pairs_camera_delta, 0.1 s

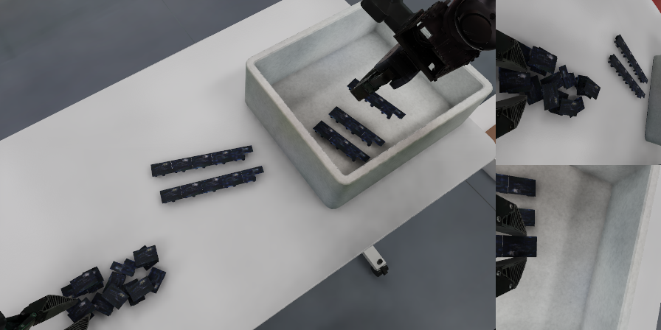R 224 -154 925, -31 16 94, 68 -65 33, 26. L -279 242 766, 49 -17 86, 74 60 -31, 32. Camera 834, 0 -46 -89

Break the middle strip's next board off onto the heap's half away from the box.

R: position x=+2 y=+8 z=+18 rotation rx=+0.1 ry=+0.3 rz=+0.1 grip=-26 | L: position x=-1 y=-11 z=-20 rotation rx=+0.2 ry=+0.0 rz=+0.0 grip=-1
